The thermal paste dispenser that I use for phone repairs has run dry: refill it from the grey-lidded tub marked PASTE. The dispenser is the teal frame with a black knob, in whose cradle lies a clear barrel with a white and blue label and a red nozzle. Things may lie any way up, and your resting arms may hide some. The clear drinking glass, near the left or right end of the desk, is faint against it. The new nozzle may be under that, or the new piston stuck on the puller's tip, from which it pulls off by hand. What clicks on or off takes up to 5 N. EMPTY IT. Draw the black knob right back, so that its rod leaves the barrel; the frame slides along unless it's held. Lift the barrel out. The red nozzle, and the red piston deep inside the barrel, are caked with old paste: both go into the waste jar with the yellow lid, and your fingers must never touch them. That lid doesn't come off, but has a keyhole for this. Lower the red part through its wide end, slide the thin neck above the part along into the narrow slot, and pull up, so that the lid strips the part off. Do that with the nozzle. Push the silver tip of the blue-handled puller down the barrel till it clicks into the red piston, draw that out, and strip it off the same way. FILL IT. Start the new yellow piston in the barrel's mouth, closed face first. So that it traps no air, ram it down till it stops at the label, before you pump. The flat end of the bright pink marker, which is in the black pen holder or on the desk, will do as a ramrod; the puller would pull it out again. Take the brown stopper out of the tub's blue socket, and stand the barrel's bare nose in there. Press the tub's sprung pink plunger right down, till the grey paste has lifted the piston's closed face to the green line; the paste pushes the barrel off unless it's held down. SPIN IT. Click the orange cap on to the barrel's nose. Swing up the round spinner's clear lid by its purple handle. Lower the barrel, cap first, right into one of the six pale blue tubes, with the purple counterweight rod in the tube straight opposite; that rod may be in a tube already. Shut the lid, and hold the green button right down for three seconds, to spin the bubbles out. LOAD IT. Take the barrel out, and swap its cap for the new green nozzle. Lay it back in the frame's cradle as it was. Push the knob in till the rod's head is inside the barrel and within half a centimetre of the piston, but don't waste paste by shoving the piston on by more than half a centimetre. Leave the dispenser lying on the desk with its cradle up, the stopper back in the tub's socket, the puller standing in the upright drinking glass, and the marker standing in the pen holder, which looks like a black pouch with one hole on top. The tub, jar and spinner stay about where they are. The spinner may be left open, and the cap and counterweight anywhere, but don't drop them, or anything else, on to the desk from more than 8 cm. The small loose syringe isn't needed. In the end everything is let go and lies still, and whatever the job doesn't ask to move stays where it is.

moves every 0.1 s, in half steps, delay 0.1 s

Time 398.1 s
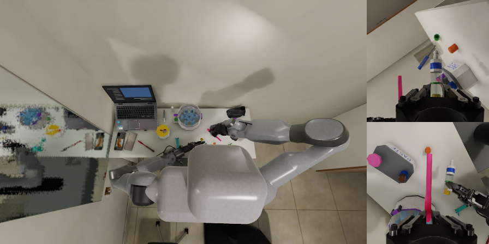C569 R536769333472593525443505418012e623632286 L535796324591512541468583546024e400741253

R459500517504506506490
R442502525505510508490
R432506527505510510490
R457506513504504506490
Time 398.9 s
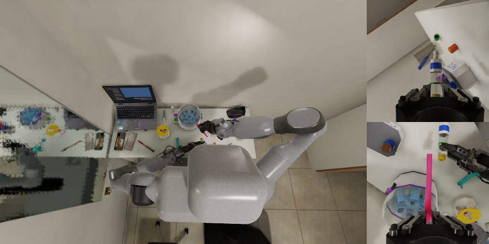C569 R516769343465587535434504425012e615638300 L535796324591512541468583546024e400741253

R474512502
R482514499500502502490
R482518499
R482520495500502502490
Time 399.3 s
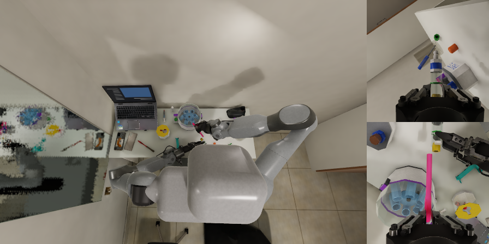C569 R510772344464586537432503427012e611642305 L535796324591512541468583546024e400741253

R486516497
R490514495500502502490
R490512499
R490512497
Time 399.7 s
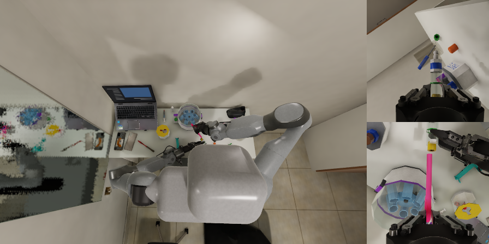C569 R508775344463585538431502428012e609645308 L535796324591512541468583546024e400741253

R490510499502502502490
R490510497
R492508495
R494504496
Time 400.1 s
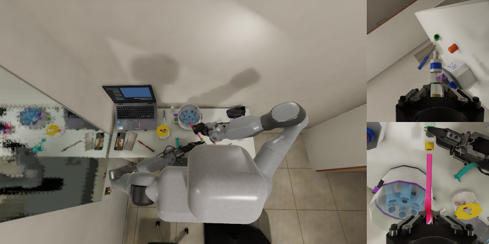C569 R507776344463584539430502429012e607647310 L535796324591512541468583546024e400741253

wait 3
R504500498
R508502497
R511504493502498500490
R509504493
